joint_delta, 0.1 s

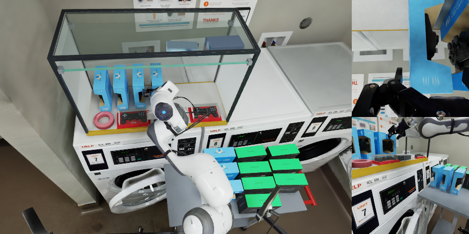R joints 105 -43 -86 -98 -72 146 35, 772 -11 199, 84 7 -54, -8 100 2, 85. Camera 4 -12 1028, 58 -8 -81, -5 -100 7

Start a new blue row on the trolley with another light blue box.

R539499467533480511507499
